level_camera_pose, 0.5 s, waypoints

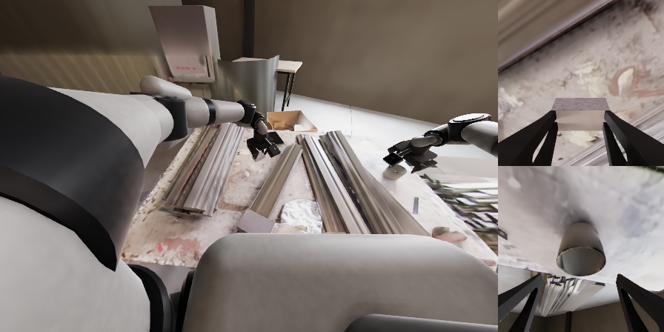R 672 425 428, 33 94 10, -26 -1 97, 85. L 50 437 493, 1 100 -1, -84 0 -54, 47. Base. Camera 510, 0 72 70, 100 0 0
R668606357533594510474499597085 L512609373501600499416500446047 B500500500

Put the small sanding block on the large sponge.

R668606357533594510474499597086 L512599374501600500416501445038
